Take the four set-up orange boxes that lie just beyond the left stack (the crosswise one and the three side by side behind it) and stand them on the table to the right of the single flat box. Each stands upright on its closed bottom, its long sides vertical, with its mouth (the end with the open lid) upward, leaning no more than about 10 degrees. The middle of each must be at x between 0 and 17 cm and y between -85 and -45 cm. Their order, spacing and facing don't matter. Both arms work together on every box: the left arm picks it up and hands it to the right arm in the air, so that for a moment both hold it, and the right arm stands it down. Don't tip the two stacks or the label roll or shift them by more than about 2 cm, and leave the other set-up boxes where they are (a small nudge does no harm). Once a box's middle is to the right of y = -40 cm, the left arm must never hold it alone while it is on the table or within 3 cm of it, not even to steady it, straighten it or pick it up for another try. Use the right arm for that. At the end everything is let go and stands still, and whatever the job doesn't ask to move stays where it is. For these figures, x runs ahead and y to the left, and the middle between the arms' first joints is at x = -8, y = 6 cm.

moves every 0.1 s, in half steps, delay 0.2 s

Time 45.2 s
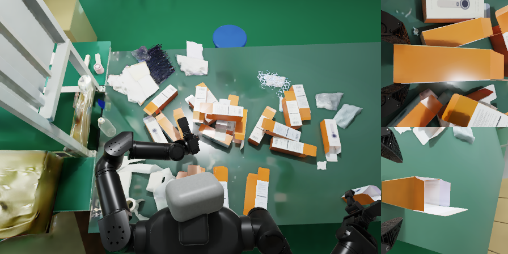C566 R705799284566560546558499419092e599741200 L490807366494589545595491531060e418718315

R485486485 L478478502509508496490
R485484485 L480478504509508496490
R482482483 L480474504513508495490
R482482483 L476474503513508493490
R484484483 L478478502511508494490
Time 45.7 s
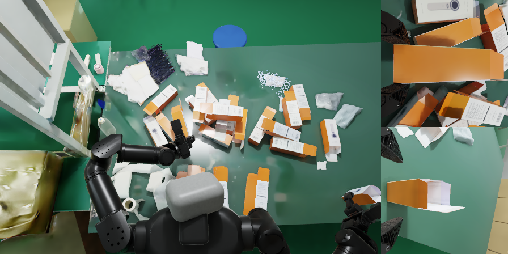C566 R701795281566560546558499418092e596740196 L485802366502584553596484523060e408715311

R492490489 L484484503506504499490
R499496494 L494492501
L499492504
L499494504
L499494504
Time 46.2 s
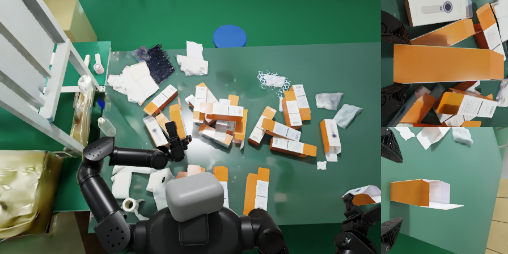C566 R699793279566560546558499418092e594739194 L482799366506582557596481518060e402714309

L498496502
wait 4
L509492504502504498490e500498500
L532470508509514496490e500490502
L566440513517530495490e501478504
L593414508523546493490e501468504
